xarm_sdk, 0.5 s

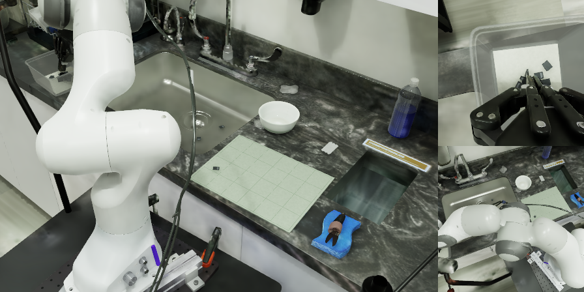R 379 646 58, -28 14 -95, 31 95 5, 6. Camera -439 -544 830, 64 44 -63, 57 -82 1
arm.set_servo_cartesian([379.5, 645.5, 58.1, 177.2, -18.1, 162.8])
arm.set_gripper_position(54)

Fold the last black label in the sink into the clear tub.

arm.set_servo_cartesian([393.1, 654.7, 45.7, 177.0, -17.0, 160.3])
arm.set_gripper_position(4)
